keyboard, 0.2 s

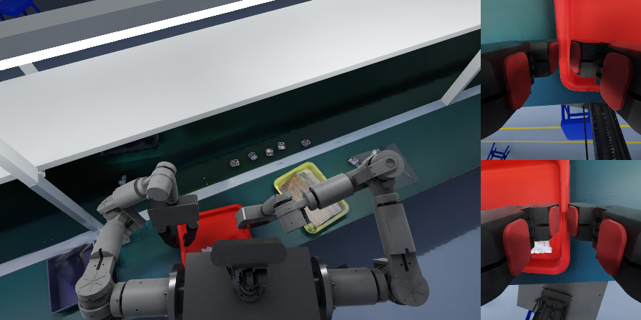R 11 1217 437, -22 96 17, 96 18 21, 22. L -273 1219 358, -5 97 -22, 99 8 13, 27. Camera 1293, -2 85 53, 100 2 0

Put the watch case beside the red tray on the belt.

R> f1 z23 L> z20
